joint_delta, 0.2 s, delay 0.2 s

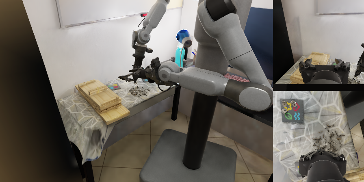R joints 36 76 -109 90 -51 31 -21, 451 -4 55, 11 12 -99, -73 69 0, 1. L joints 98 -74 -33 -129 -12 18 2, 410 200 211, 94 -18 -29, -17 -98 3, 89. Camera -87 1044 682, 39 -77 -51, -89 -45 0

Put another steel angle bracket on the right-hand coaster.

R537332455623659395366499
